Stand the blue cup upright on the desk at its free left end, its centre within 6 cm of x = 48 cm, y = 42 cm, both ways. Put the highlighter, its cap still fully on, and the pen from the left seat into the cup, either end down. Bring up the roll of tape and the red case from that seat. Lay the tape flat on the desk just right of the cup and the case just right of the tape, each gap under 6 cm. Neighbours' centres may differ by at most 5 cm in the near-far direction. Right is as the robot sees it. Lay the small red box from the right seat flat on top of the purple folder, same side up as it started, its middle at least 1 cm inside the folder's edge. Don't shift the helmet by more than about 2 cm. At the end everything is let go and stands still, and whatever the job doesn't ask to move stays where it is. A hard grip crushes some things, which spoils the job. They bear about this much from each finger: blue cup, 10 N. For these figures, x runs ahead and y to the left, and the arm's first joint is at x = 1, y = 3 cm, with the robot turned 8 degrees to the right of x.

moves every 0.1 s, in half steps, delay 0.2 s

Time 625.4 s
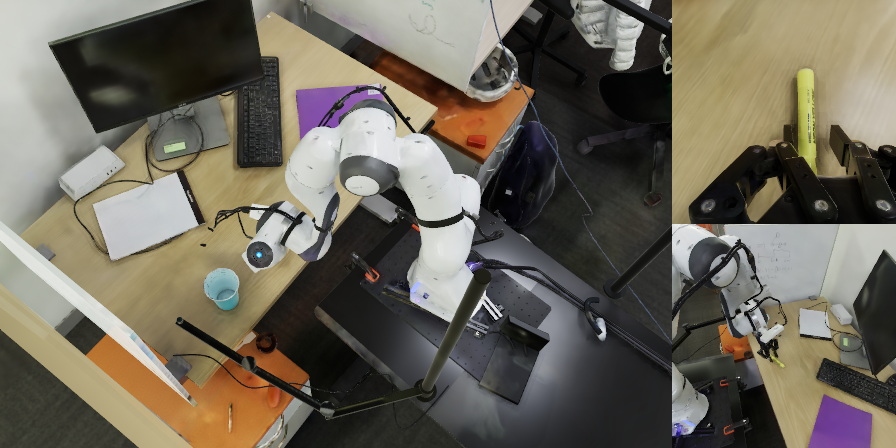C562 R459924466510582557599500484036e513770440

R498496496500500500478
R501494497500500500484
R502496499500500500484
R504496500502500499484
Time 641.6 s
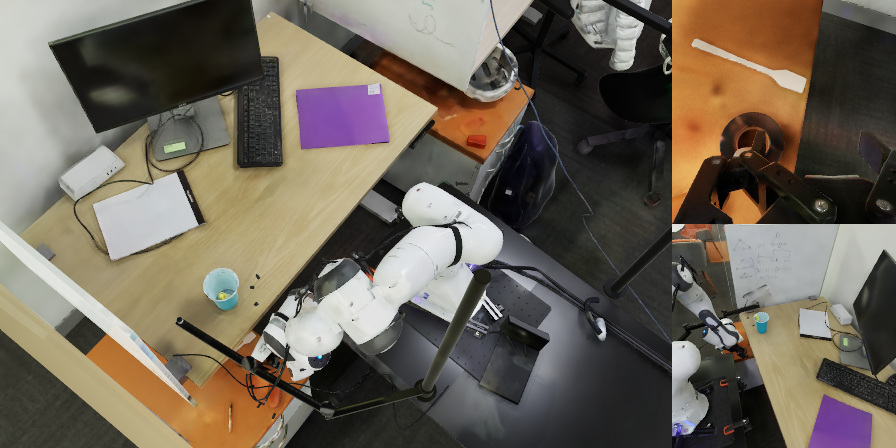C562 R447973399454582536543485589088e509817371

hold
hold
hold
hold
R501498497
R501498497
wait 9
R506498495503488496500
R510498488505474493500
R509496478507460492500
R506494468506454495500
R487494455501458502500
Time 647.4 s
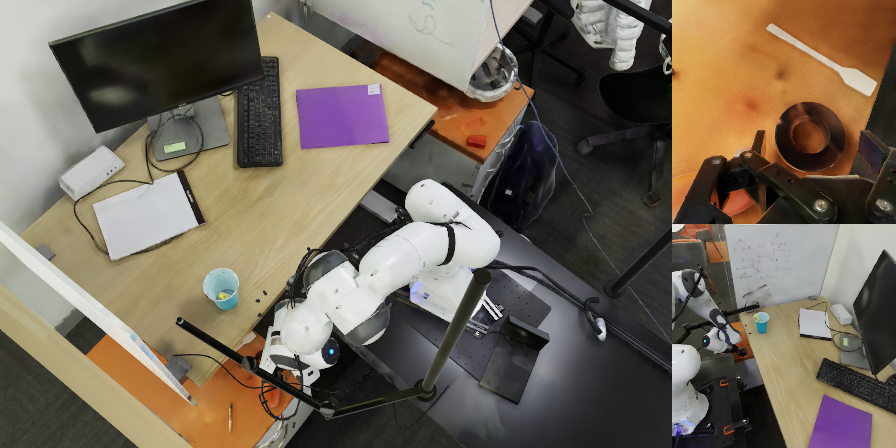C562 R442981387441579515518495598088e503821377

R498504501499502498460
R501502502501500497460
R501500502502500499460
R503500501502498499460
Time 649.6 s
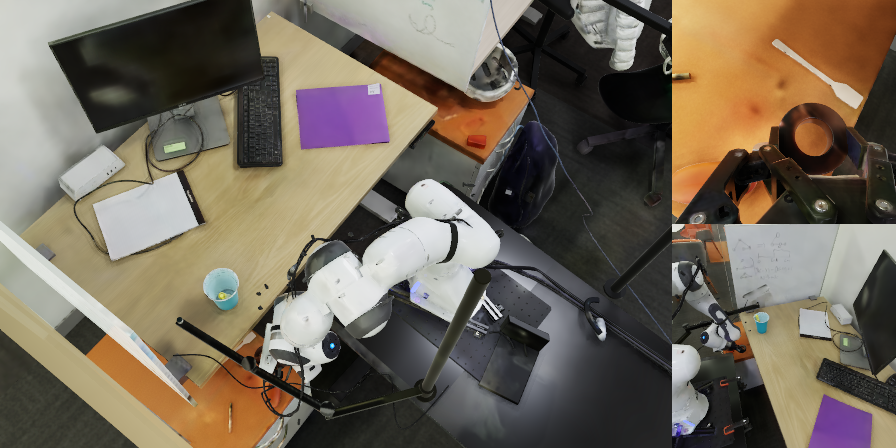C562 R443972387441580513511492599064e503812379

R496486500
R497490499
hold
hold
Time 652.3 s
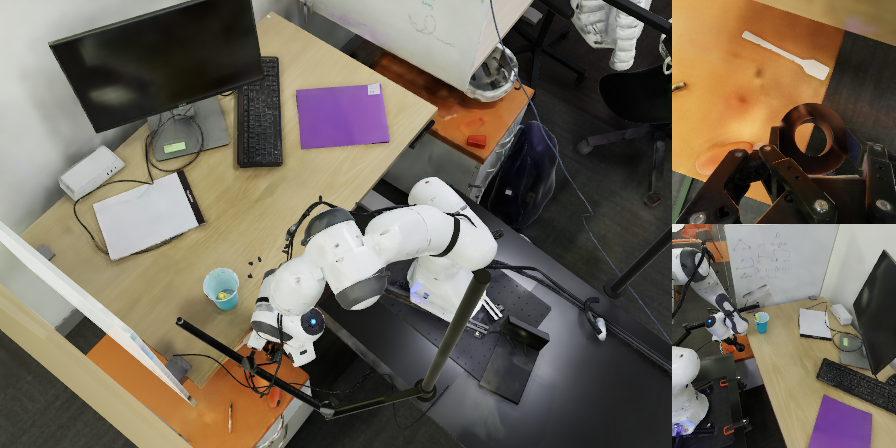C562 R451955392466593508533503594064e502796393

R543310546463494480490
R519334575474490497490
R502354595483486511490
R480386622501484524490
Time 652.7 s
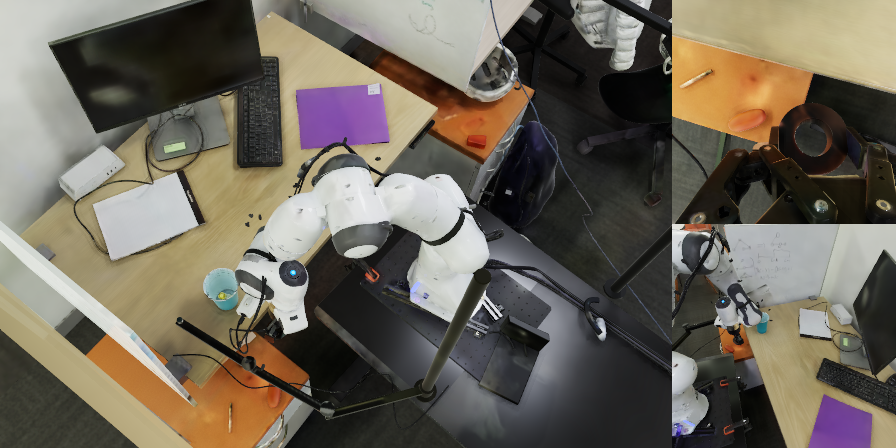C562 R455929397481598491537515591064e506778414

R464410640514484533490
R444440648532486542490
R430462646544488548490
R427482614547490546490
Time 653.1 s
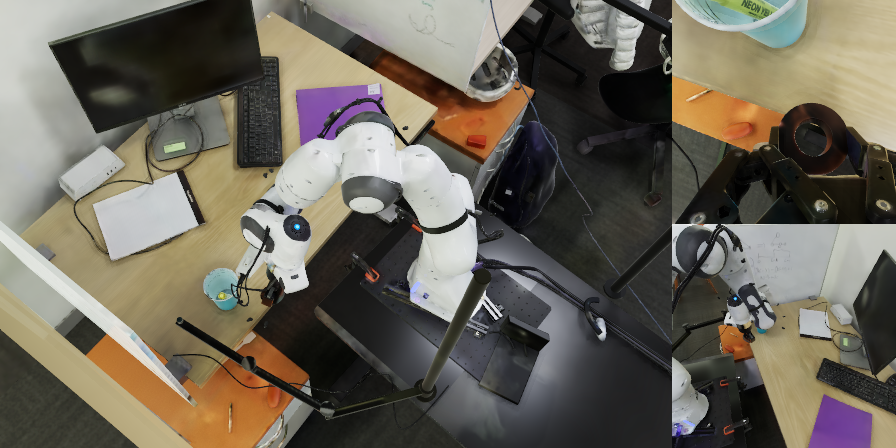C562 R450915418472596491532518593064e514768431

R427494578543490541490
R438514537530490534490e496506520
R447530510520492528490e479518526
R467548496511496517490
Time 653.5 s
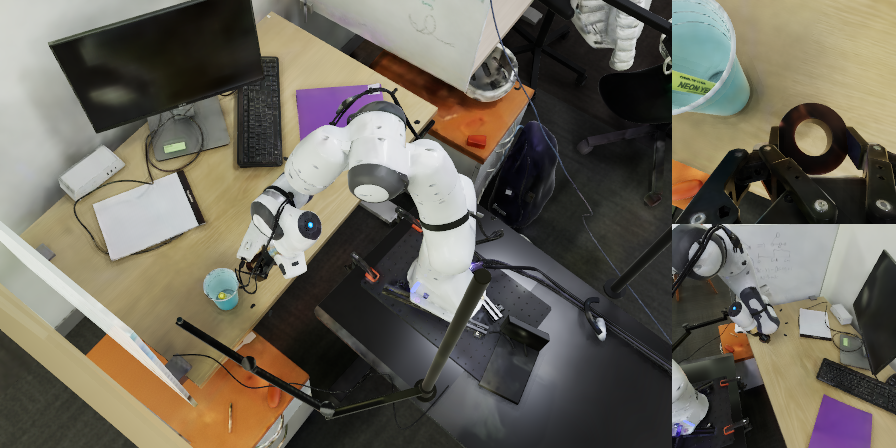C562 R439914437451586510527504596064e517766435

R483562497506498508490
R494556496
R496544496e472530534
R491524495e484520530
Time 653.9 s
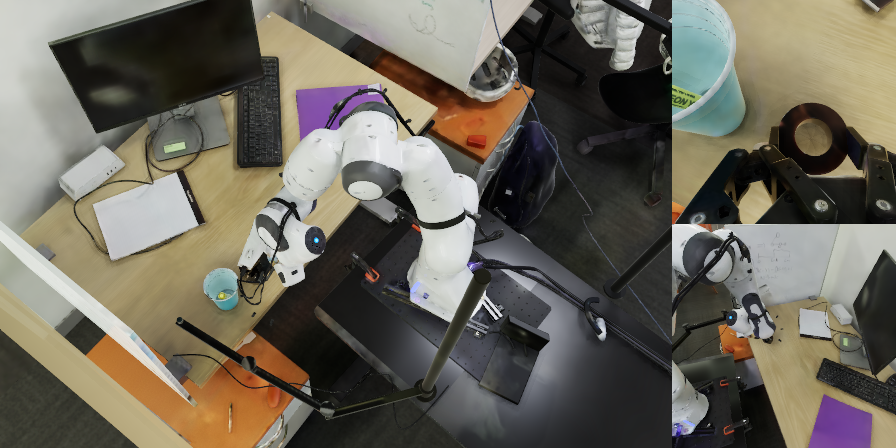C562 R434921438442580515525500597064e513769438

R490510498
R490500503
R491496500
R492496497
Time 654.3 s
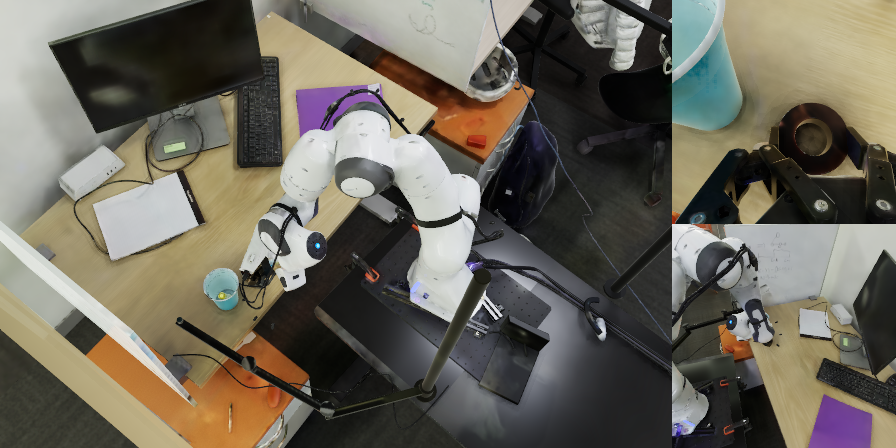C562 R434926438442580515526500597064e510772441

R494498496
R495498498500496500523
R498500501500498500523
R498502501500498500523
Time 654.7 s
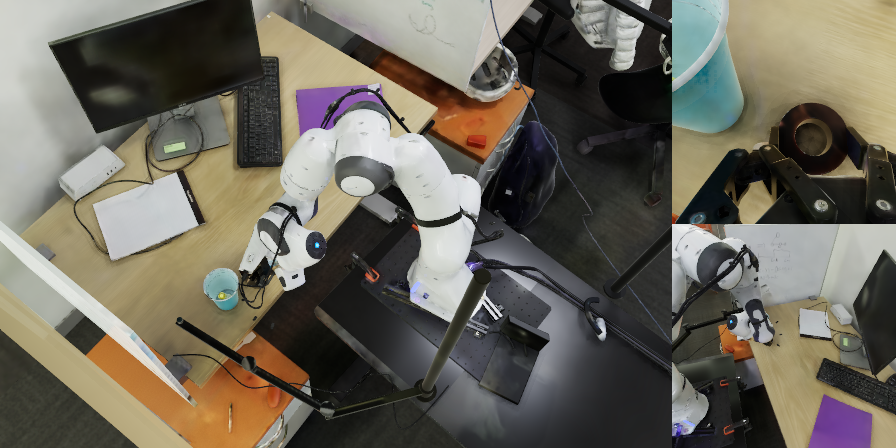C562 R433925437442580515525500597064e510772441

R500502500499500498516
R502502499499500498507
hold
hold
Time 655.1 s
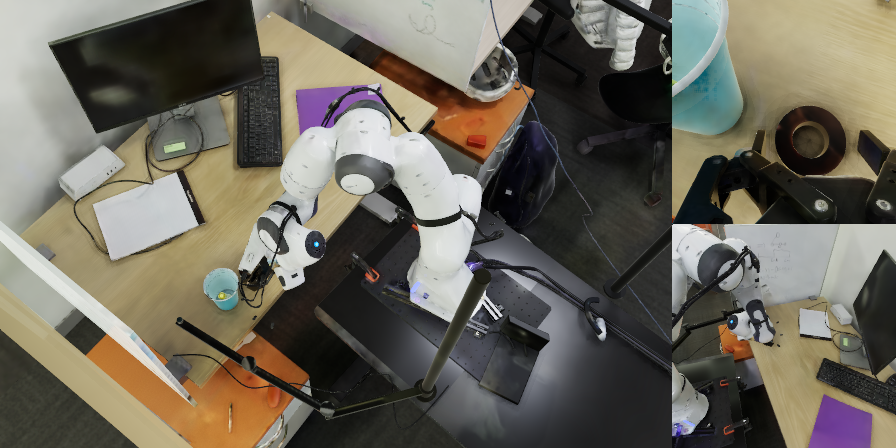C562 R433925438442580515524500597087e511772442

hold
hold
hold
hold
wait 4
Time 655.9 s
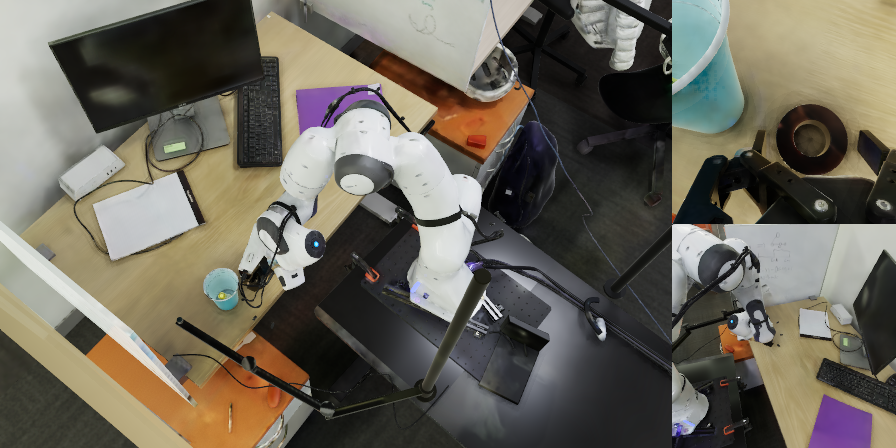C562 R433925437442580514524500597087e510772442

hold
R504476500
R510452497
R513428498
R514410502
R534418497504502500500
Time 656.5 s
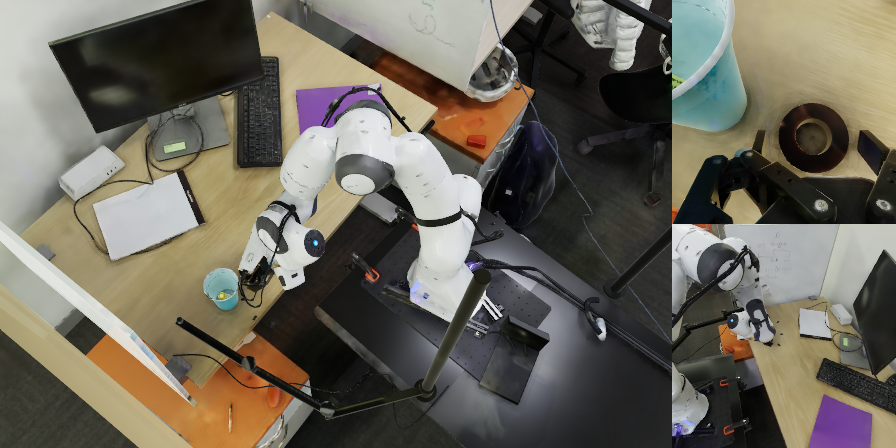C562 R434924437443581513524501597087e512771442

R551434490506504495500e570446474
R570456474505510488500e562454467
R579474461505514482500
R574484452502518481500
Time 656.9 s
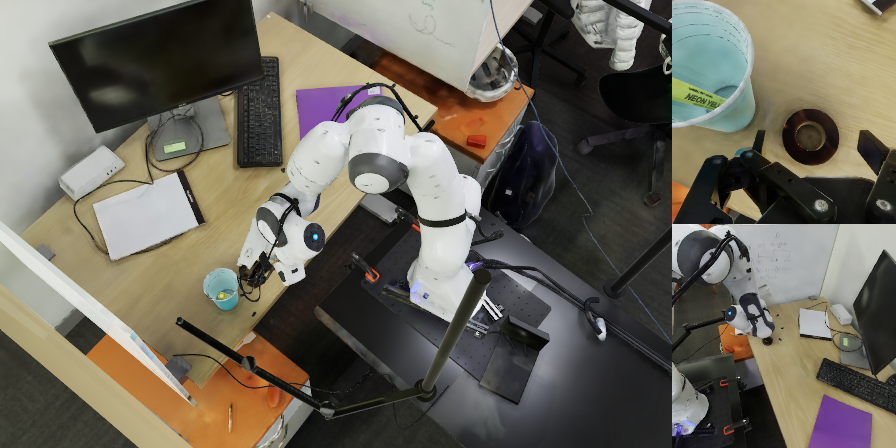C562 R435915436444582513524501597087e517766440

R567488447499522480500
R557490447497524481500
R552492452497524481500
R549494455496524482491
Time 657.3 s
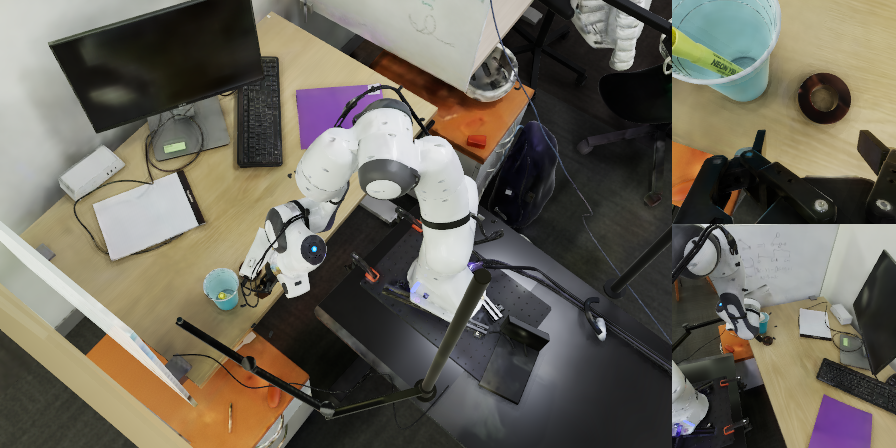C562 R444914426455588517533499594087e521763434

R548498458495526480491
R547502459492532479494
R548506456491534478500
R549512451488544477500
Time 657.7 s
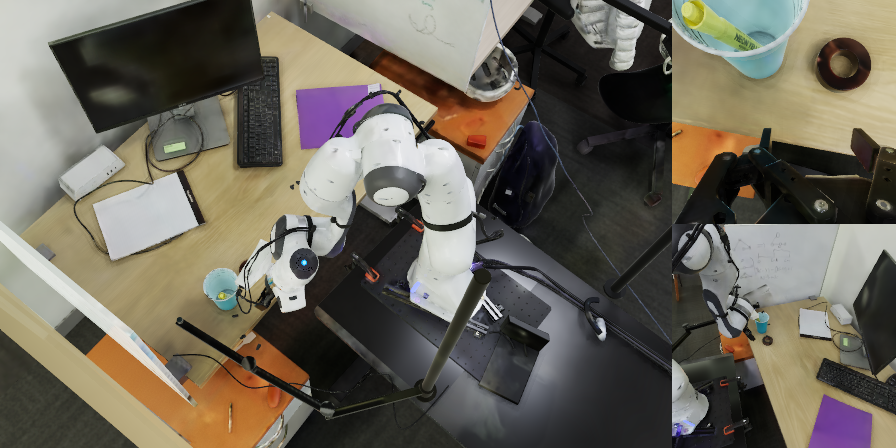C562 R448915416466593517546501589078e523762430

R552520447486550476500
R554532442480564474500
R557546439475574472500
R554556442472578471500
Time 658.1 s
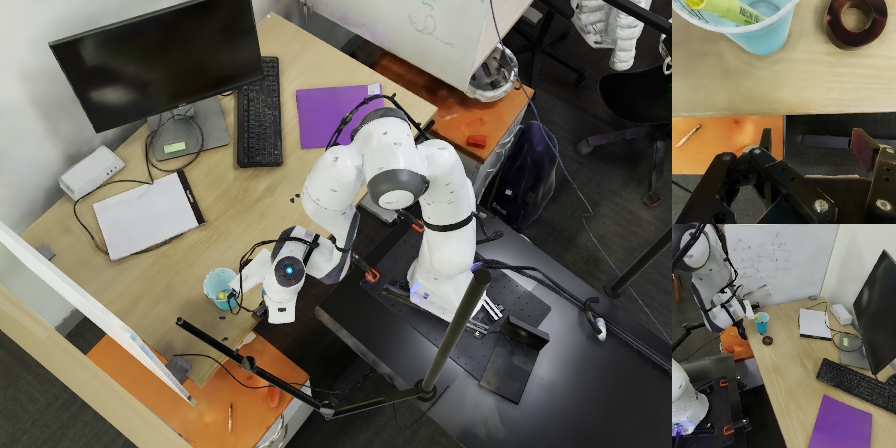C562 R451915407477596513562504578078e523762428

R551562446471580472500
R542566446471584474500
R537568439470588475500
R533574437470592475500
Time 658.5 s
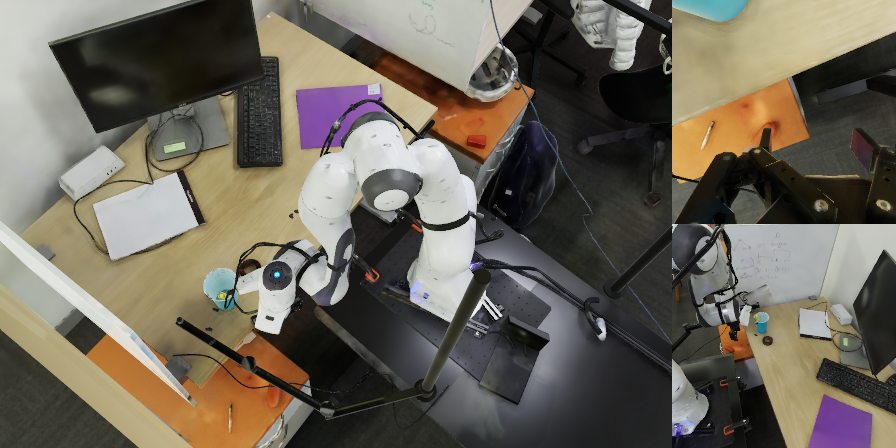C562 R457921396492600502589506546078e518765429

R533578432471594474500
R531582436474594475500
R527584438478592473500
R519586444480588474500
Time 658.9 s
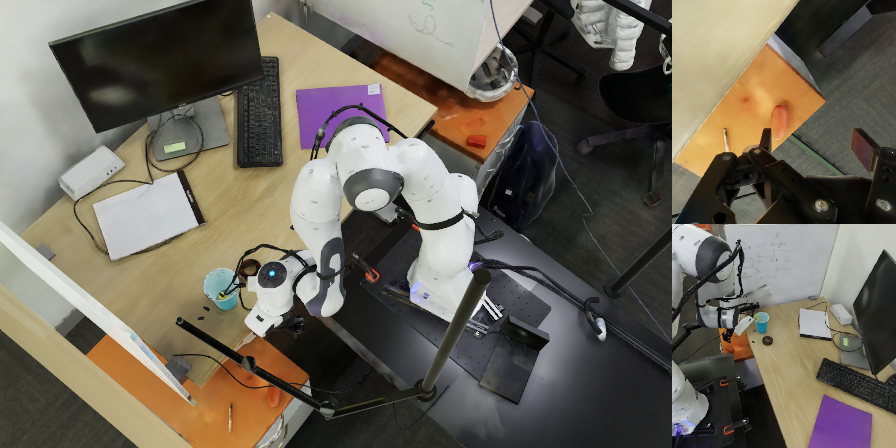C562 R459930387499599487600501502078e509772431

R514588446486584476500
R503598447488580477500
R496608451492578479500
R489616454496562484500
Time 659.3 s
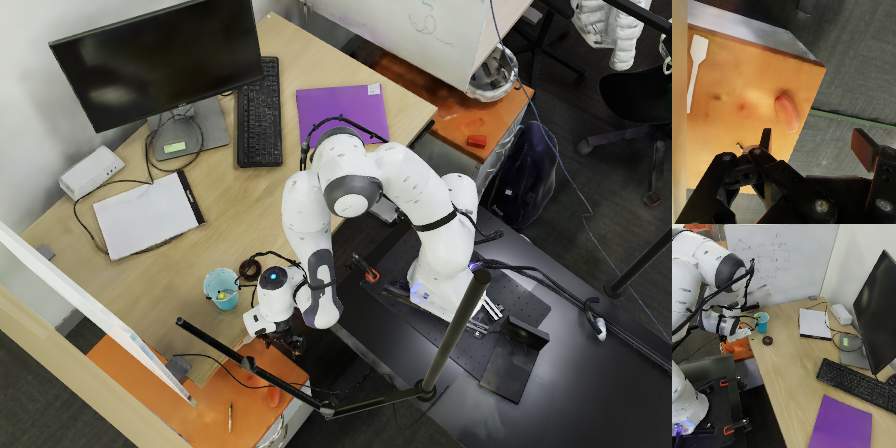C562 R459939381500597477593491464078e501781432

R487624455500548487500
R489624456504522494500
R491624455506504499500
R499610462507494501500
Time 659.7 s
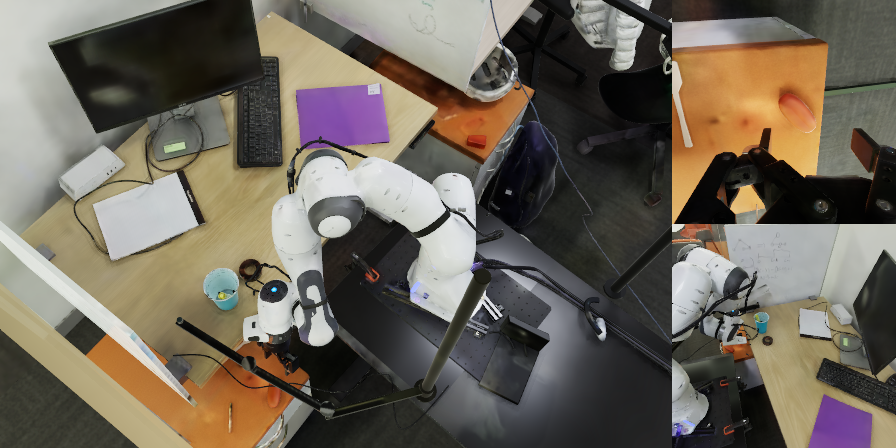C562 R456953374497596473576484436078e492794427

R505594469508488503500
R511564481506492499500
R512540492505494497500
R513522500504496496500
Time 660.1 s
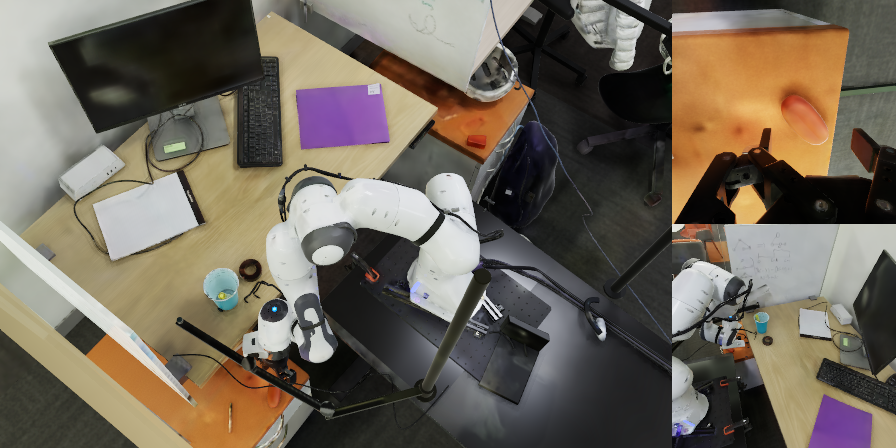C562 R453968368494597475577488437078e488809417

R516514505504498496500
R519512506504498494500
R525512505504498494500
R524510504504498494500
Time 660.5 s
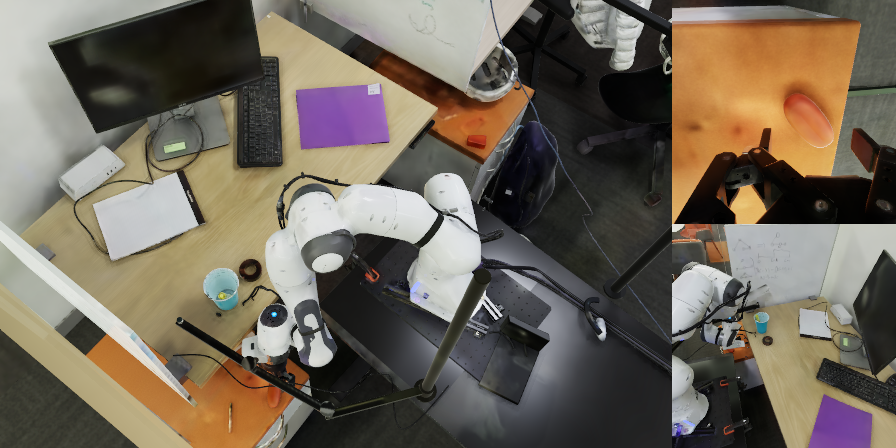C562 R452971367493597475577489438078e487812415

R520508504504498494500
R514504502
R508500503
R503496501
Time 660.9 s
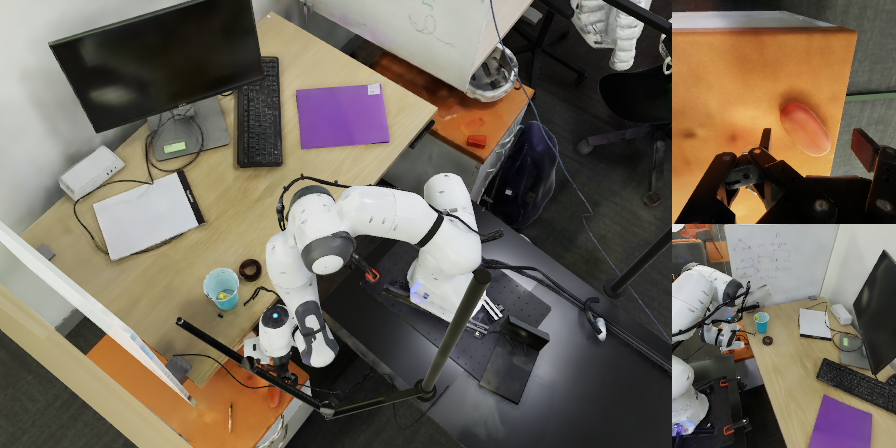C562 R454973367495597476578489439078e487812414

R501496502
R498494501
R498494501
R498494501
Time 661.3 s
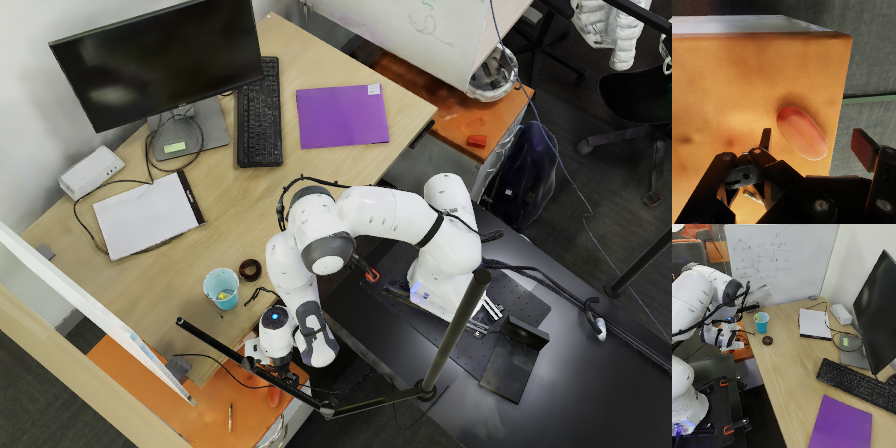C562 R455973367497597477578488438078e487812414

R498494501
R498496501
hold
hold
hold
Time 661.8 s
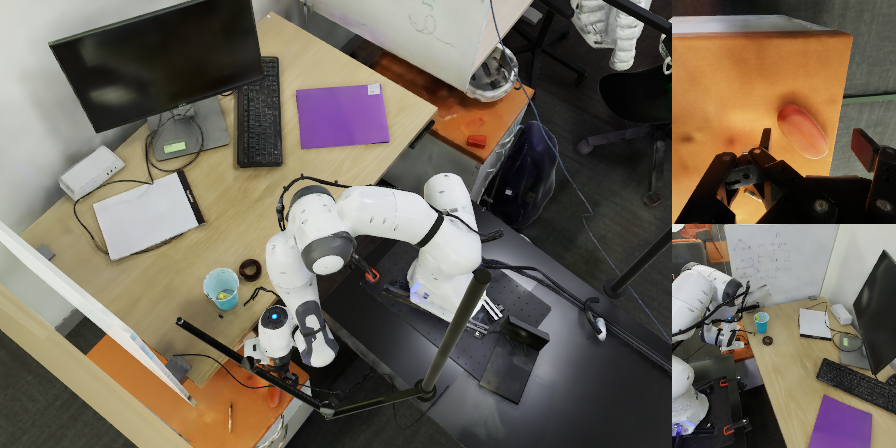C562 R455973367497597477578488438078e487812414

hold
R501504497501494502500
R497510495500490504500
R496514493501486506500
R494516492501486506500
R490520489501486506500
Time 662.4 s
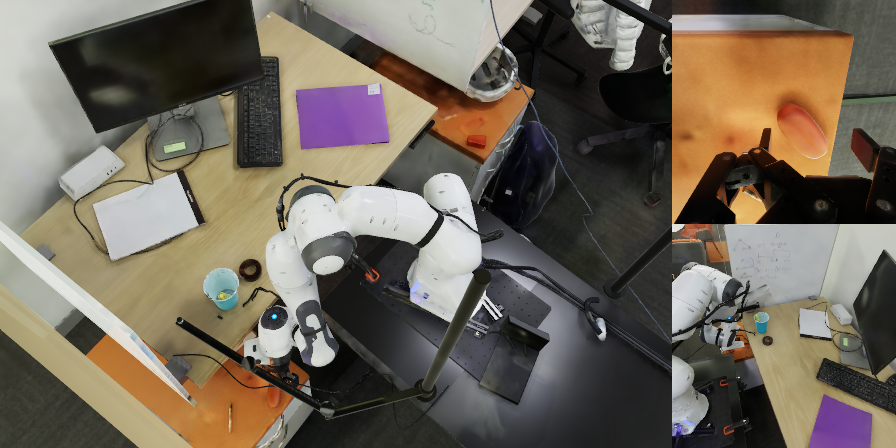C562 R455972367497597477579489440078e487812414

R488524486501484506500
R486528485499482507500
R486532485499482507500
R486536485499482507500
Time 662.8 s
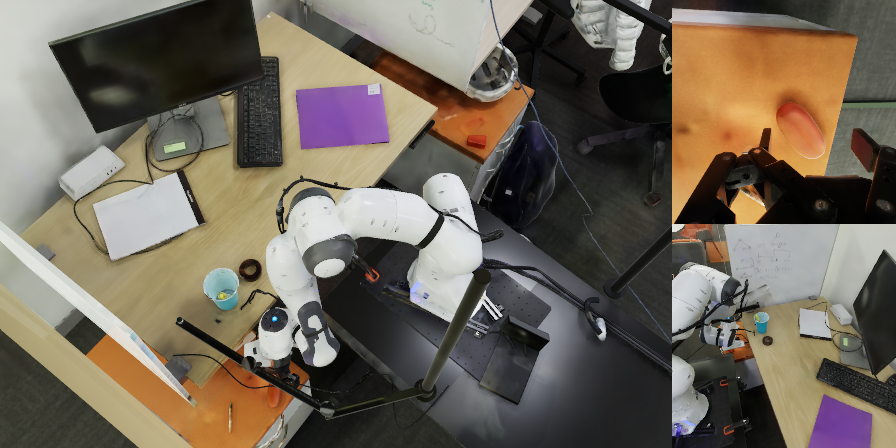C562 R455973367496597478582490443078e487812412

R487538487499486507500
R488538484499488507500
R487538482499492507500
R487538482497492508500
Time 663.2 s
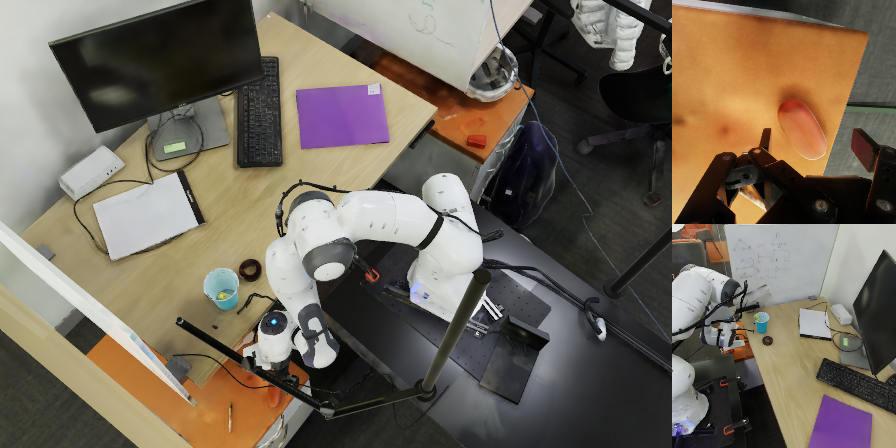C562 R454975365496598478586492449078e487814411

R486538480497494508500
R485536483496494506500
R485534483496496506500
R485534483495498507500
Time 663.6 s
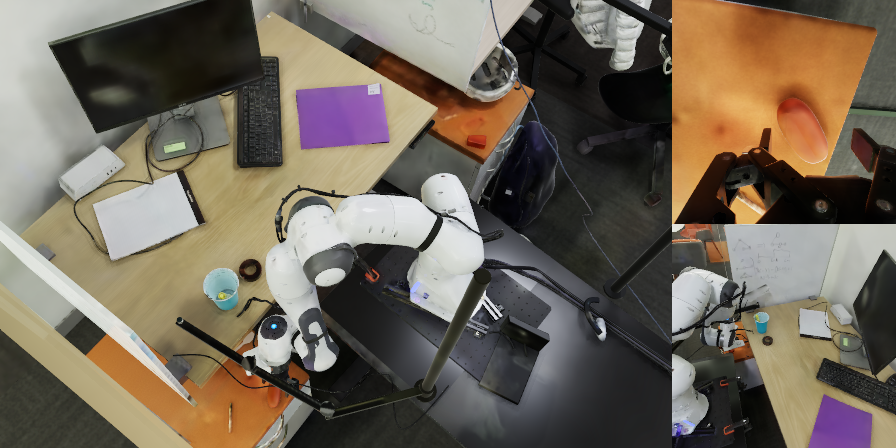C562 R453977364495598479587493450078e487817409

R488532484495498507500
R489532487496498506500
R490530489496498506500
R490530489496498506500
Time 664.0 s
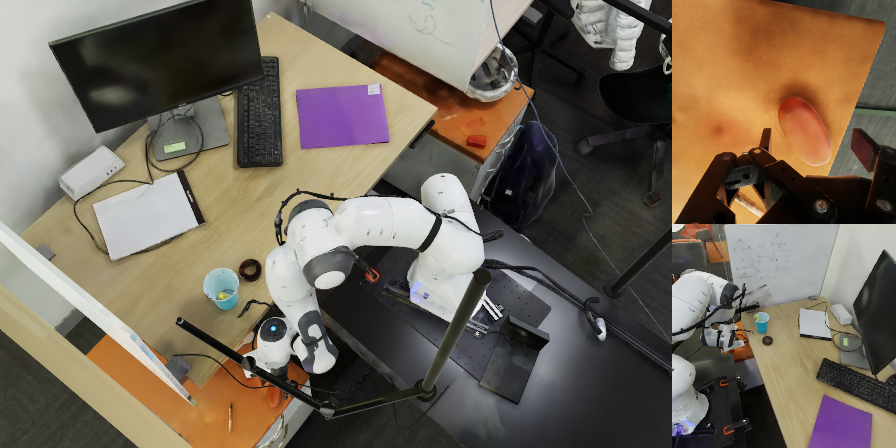C562 R452979363495598479587494451078e487819408

R490530489496498506500
R491530491496498506500
R491532491496498506500
R491532491496498506500
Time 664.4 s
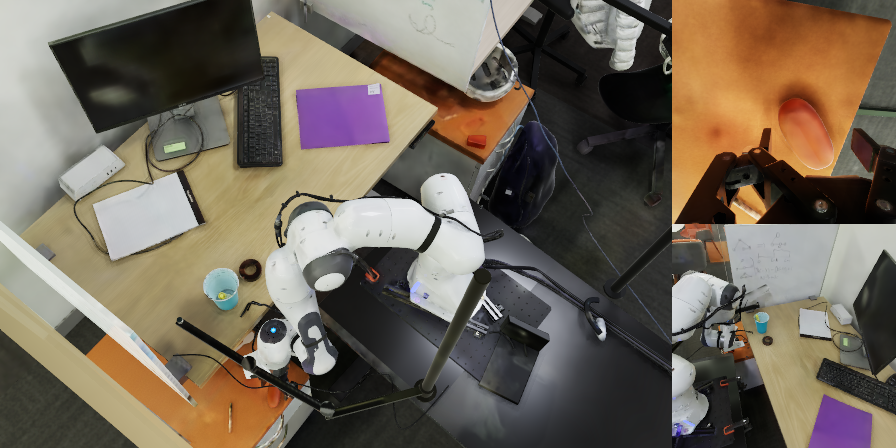C562 R452981362495598479587494451078e487821408

R491532491495498507500
R491532491495498507500
R491532491495498507500
R492532493496498506500
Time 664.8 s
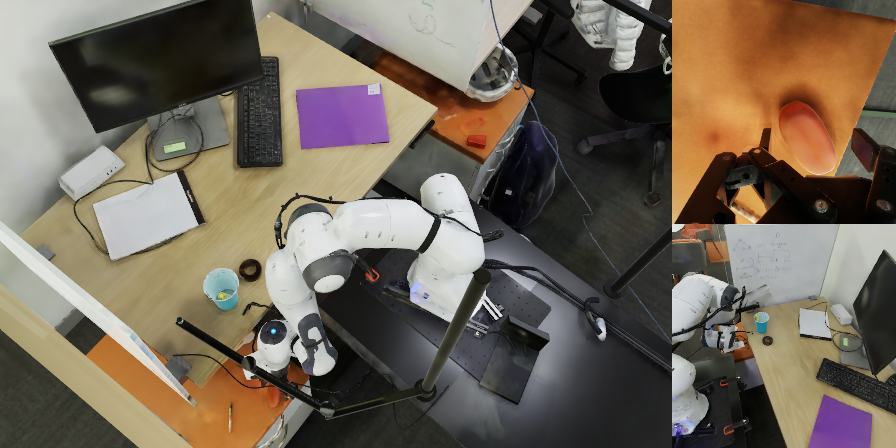C562 R452983362495598479587494451078e487822408

R491532491496498506500
R491530491496498506500
R492534493496496506500
R492538493496498506500
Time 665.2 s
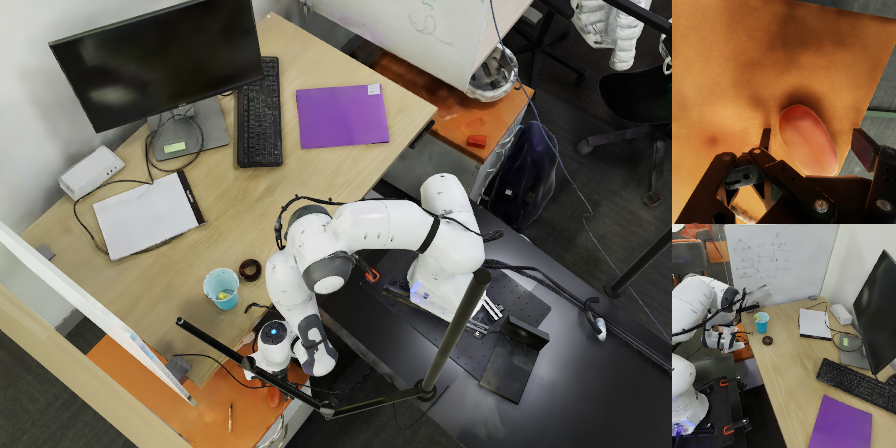C562 R452984362495598479587494450078e487823408

R495540494496498506500
R500500500500500500500
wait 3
R503494501
R503486501
R503486501500500500460
R503488501500500500460
R505492502500500500460
R507496501499500498460
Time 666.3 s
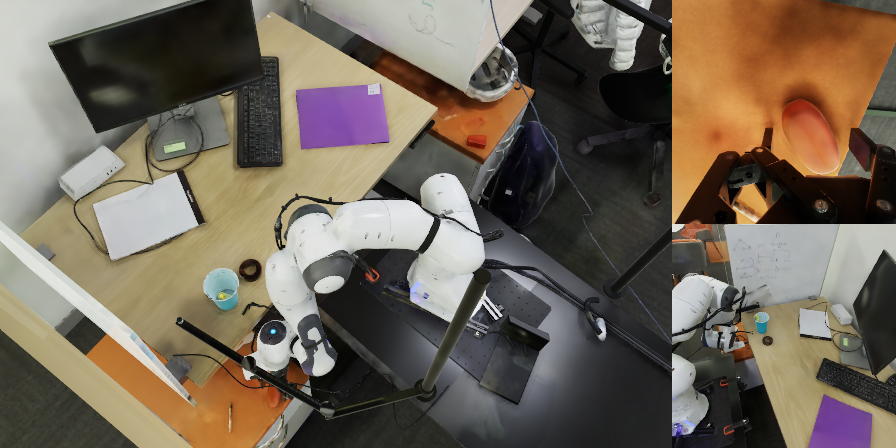C562 R451983362494598479587494451070e487823408

R507498501499500498460
R505500502499500498460
R504500500500500500460
R504500500500500500460
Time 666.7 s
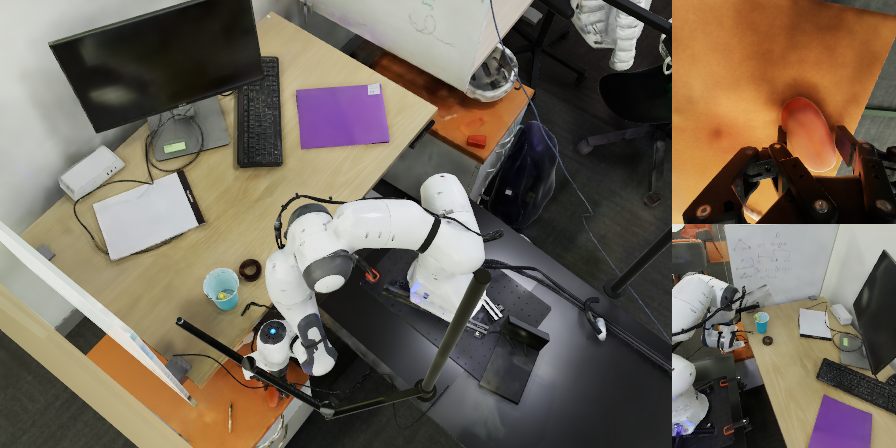C562 R451982362494598479587494451051e487822408

hold
hold
hold
hold
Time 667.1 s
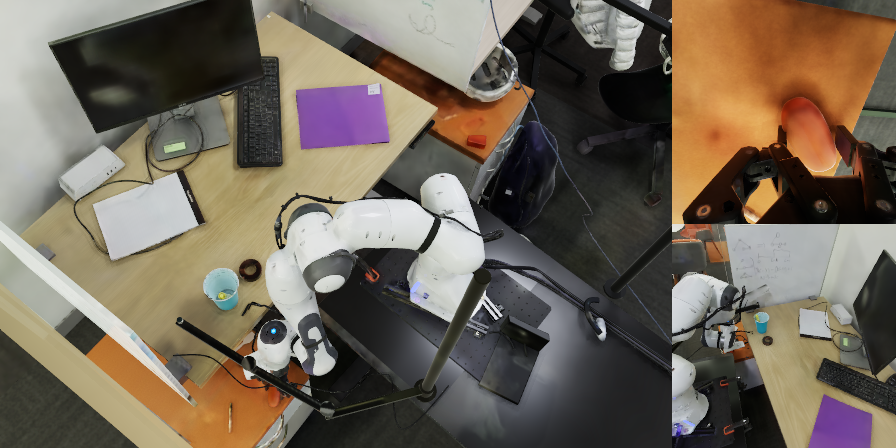C562 R452982362495598479587494451051e487822408

R507486510500512496490
R515472522502524490490
R523454533502534486490
R529440541503540483490
R528426542505542482490
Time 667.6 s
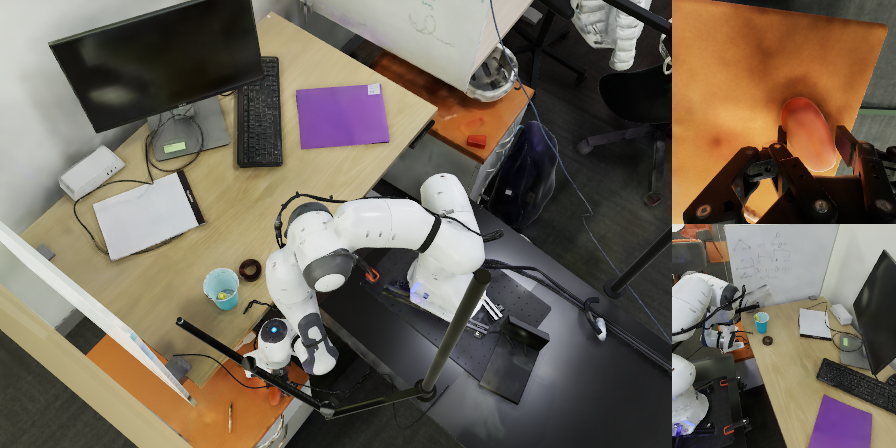C562 R453981364495598480584493446051e487820408

R524418544505542482490
R516418537504538485490
R511420532503534487490
R510442520500524491490
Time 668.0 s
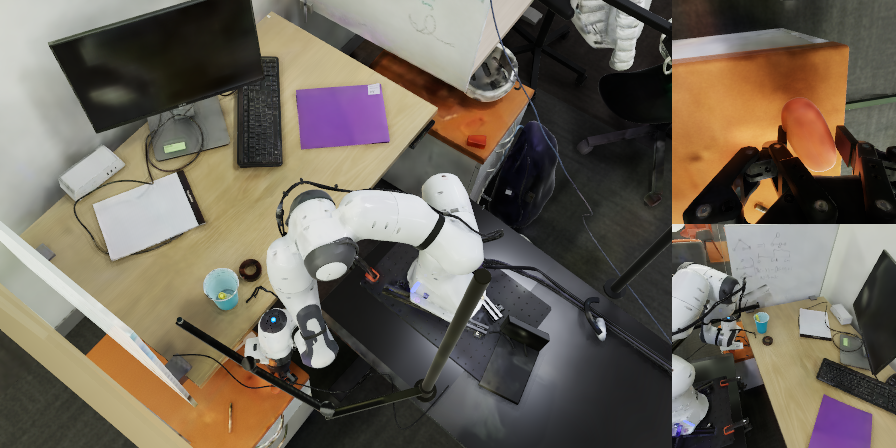C562 R456974370499598482572489432051e488812410

R507464510499514494490
R507482501498508496490
R504494496
R501498493
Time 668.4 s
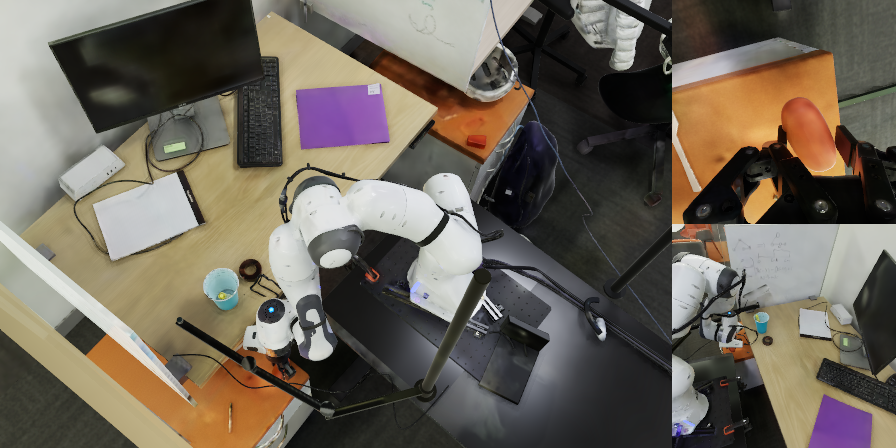C562 R457965374501599484562487423051e490802414

R498498492
R495498494
R494498496
R495498498
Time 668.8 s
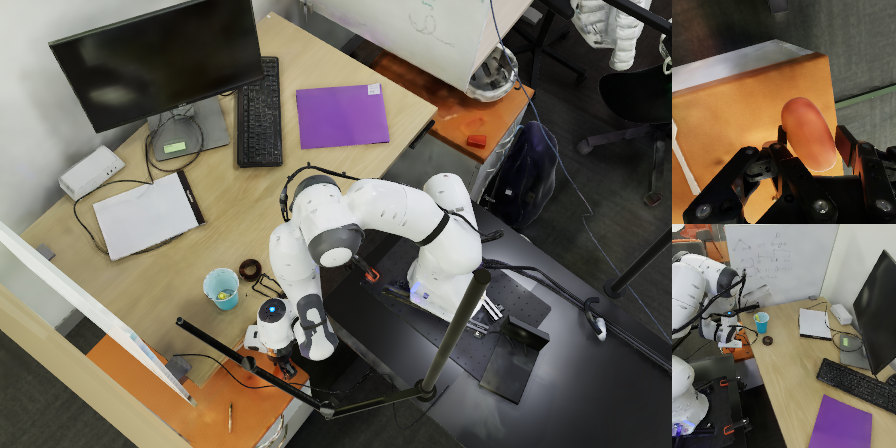C562 R458964374501599483561486422051e491801414

R496500500
R496500500
hold
hold
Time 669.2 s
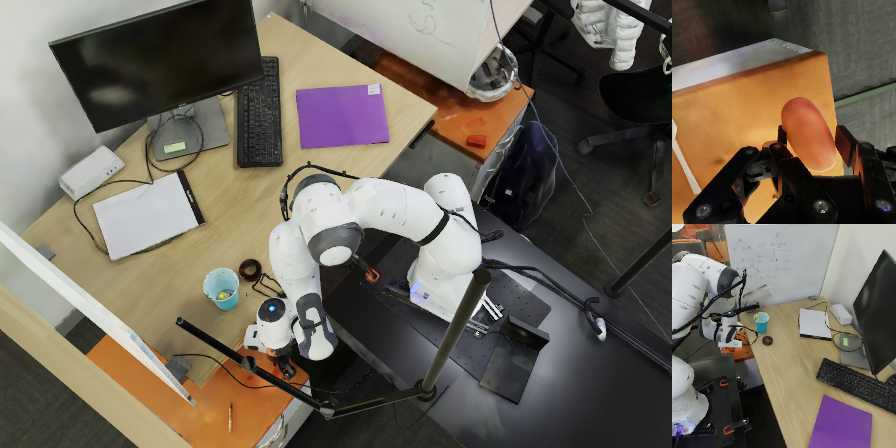C562 R457964374501598483560485422051e491801415

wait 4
R501476506504506498490
R503452514504514496490
R509414527504522496490
R519382538507528496490
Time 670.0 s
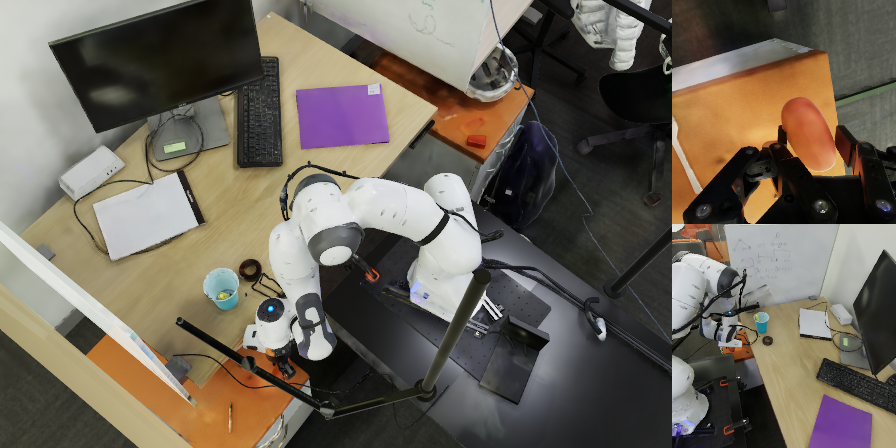C562 R457963374501599483559485421051e491800415

R528354557508530498490
R534340573509530500490
R528332593509532505490
R522330607511532508490
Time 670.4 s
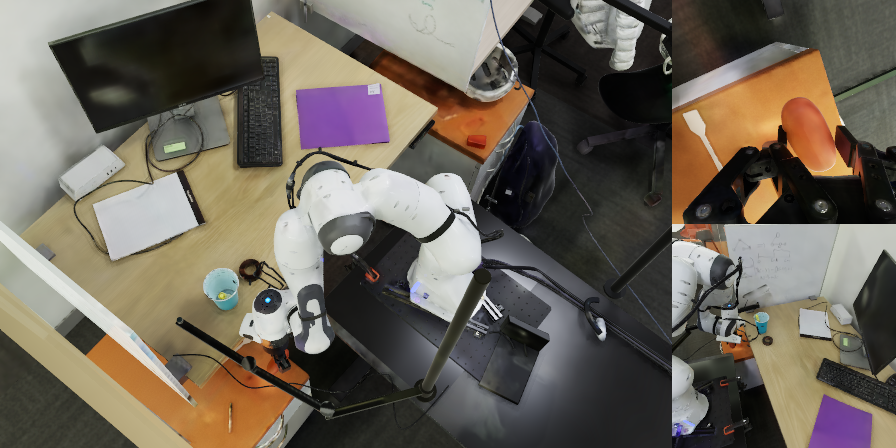C562 R456950378501599485548487413051e498788417

R509340632511536513490
R499348648510540515490
R489374671510544515490
R481396683508550516490
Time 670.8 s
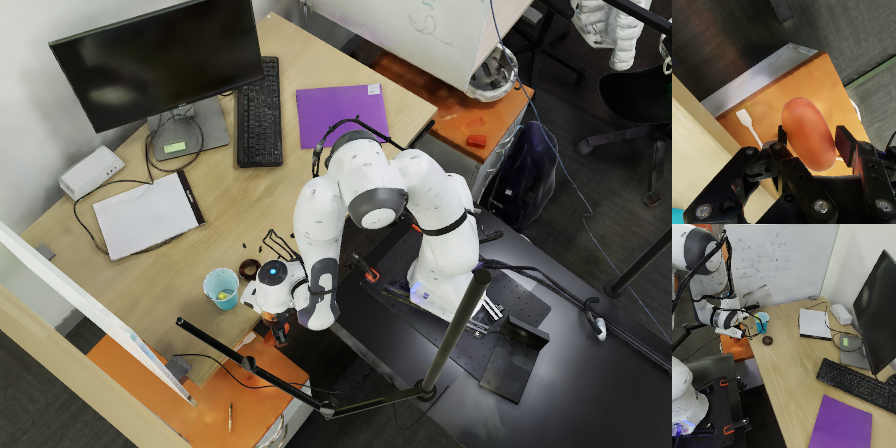C562 R456927393495599490533492406051e513769422

R477424692506552517490
R477444692504554516490
R476468686504554516490
R474484678504552516490e501502529
